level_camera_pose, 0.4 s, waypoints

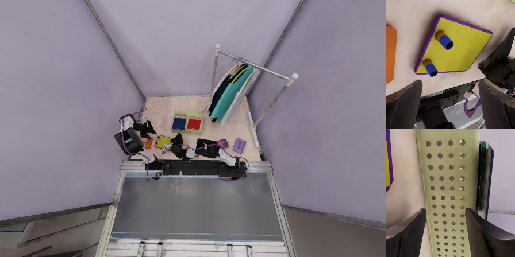R -152 913 416, -32 19 93, 8 -97 22, 50. L -371 854 402, 48 87 15, 83 -50 26, 69. Camera 962, -3 88 47, 100 3 0
R462728354468519593508403522050 L407714350548587515583450526069

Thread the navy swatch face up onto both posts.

R461716356481506598536407512050 L407713350549586514582449526070
